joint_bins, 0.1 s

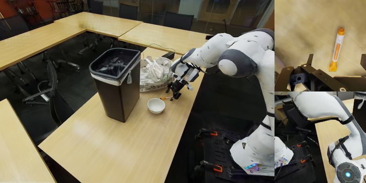R joints -18 38 -28 -118 74 135 -134, 458 -364 16, 41 23 -88, -50 87 0, 84. Camera 484 431 822, 21 -68 -70, -96 -28 -2

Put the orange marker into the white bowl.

128 128 128 128 128 128 128 133
